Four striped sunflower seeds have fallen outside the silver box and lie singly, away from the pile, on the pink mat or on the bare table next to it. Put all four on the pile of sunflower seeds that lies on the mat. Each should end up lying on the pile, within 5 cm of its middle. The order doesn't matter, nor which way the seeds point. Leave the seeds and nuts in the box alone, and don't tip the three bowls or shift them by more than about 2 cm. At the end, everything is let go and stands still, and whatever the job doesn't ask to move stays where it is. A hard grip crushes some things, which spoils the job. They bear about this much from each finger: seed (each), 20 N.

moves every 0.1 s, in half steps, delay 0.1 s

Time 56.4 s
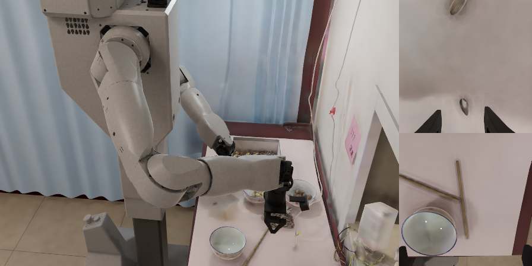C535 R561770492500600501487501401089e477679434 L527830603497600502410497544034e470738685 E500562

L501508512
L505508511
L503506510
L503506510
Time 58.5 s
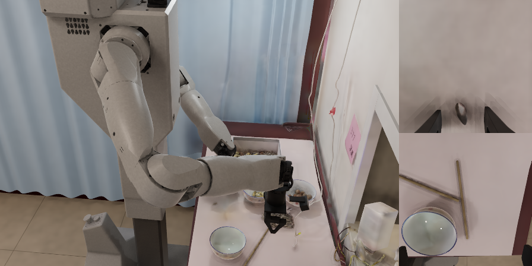C535 R561770492500600501487501401089e477679434 L528837608496600502410495544034e469739685 E500562

L502506502
L500500500
L500500500
hold
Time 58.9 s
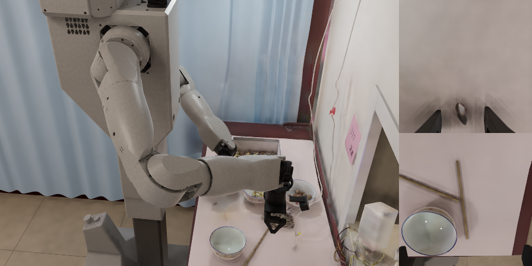C535 R561770492500600501487501401089e477679434 L528837608495600502410495543034e469739685 E500562

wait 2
L500498500
L500498500500500500495
L500500500500500500495
L500500500500500500491
L498498502500500500491
L498498502500500500491
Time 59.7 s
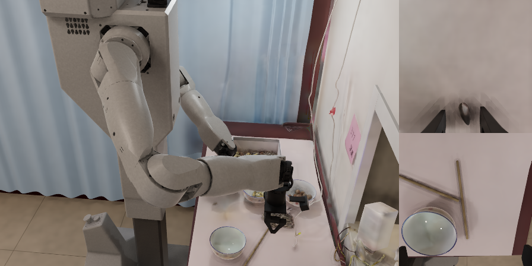C535 R561770492500600501487501401089e477679434 L529837608496600501410496543025e469739685 E500562

L496498502500500502491
L498498500500500502491
L498498500500500500493
hold
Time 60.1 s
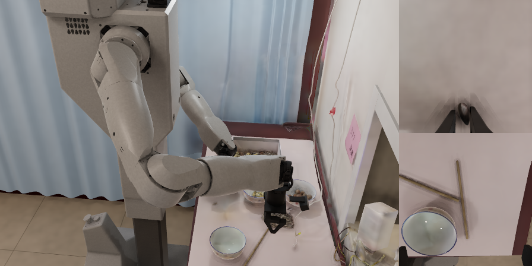C535 R561770492500600501487501401089e477679434 L529837608496600502410496543010e469739684 E500562

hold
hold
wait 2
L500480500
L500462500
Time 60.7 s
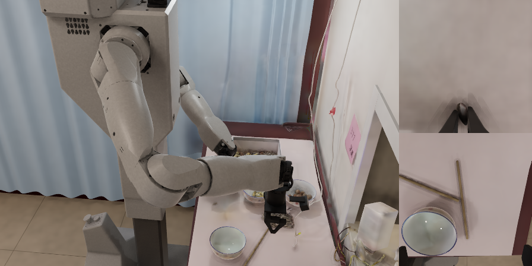C535 R561770492500600501487501401089e477679434 L528837608496600502410495543008e469739685 E500562

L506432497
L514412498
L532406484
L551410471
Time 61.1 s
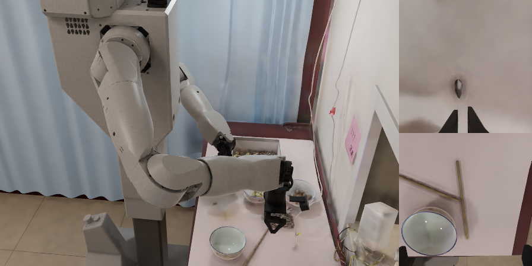C535 R561770492500600501487501401089e477679434 L525826607493600502410492544008e470737688 E500562

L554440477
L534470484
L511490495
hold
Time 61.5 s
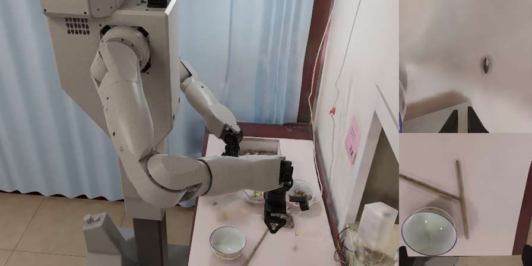C535 R561770492500600501487501401089e477679434 L534816603495600501410495543008e475735688 E500562

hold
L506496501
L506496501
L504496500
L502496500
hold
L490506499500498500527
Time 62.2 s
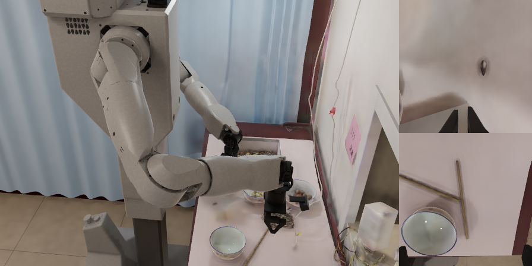C535 R561770492500600501487501401089e477679434 L533816603495600501410495543008e475736688 E500562

L477516495500498500527
L463528495502496500517
L451538492
L457544491500496502500
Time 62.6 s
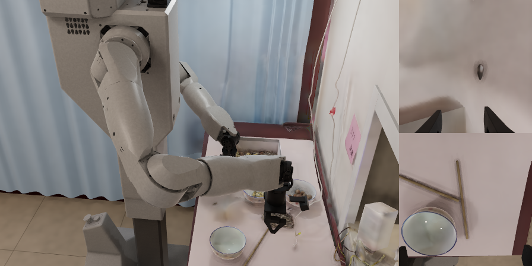C535 R561770492500600501487501401089e477679434 L530819603496600502409496541034e473736688 E500562

L469544496
L484528498
L492522501500498500500
L498522502
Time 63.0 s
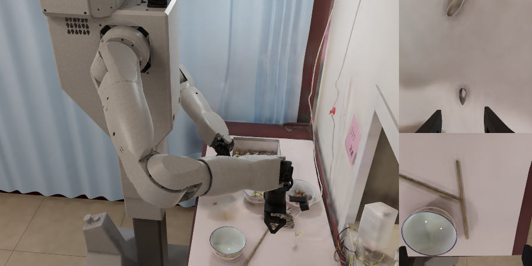C535 R561770492500600501487501401089e477679434 L525827603496600503408495540034e469738686 E500562

L496518500500498500500
L497514506
L503510508
L503508508498498500500
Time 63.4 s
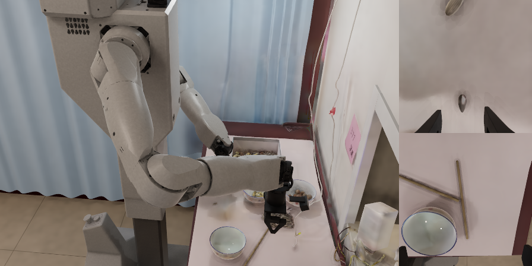C535 R561770492500600501487501401089e477679434 L525830604497600503408496539034e468739685 E500562

L503508508
L501508508
L499508508
L501506508
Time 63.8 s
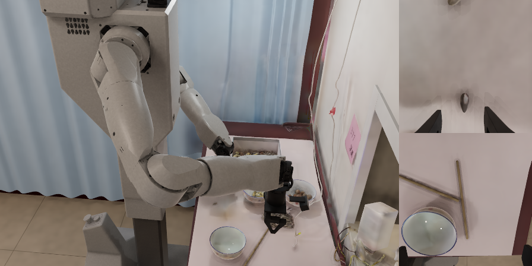C535 R561770492500600501487501401089e477679434 L526832605497600502408496538034e468739685 E500562

L501506508
L499504506
hold
hold
